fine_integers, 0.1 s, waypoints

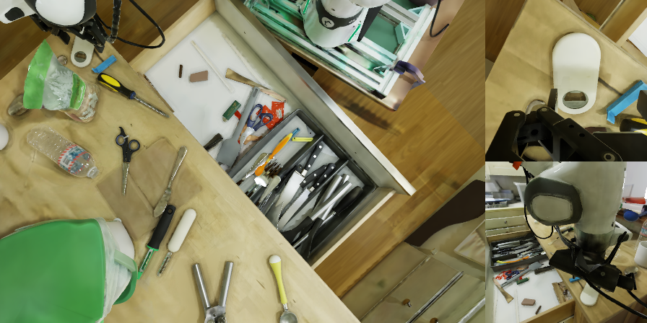R 439 -459 36, 16 7 -98, -31 95 1, 83. Camera 495 23 771, -3 -2 -100, -53 85 0
43854,-45925,3605,-4711,29300,587,8264

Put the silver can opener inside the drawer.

42502,-39390,5814,-4396,29322,820,8300
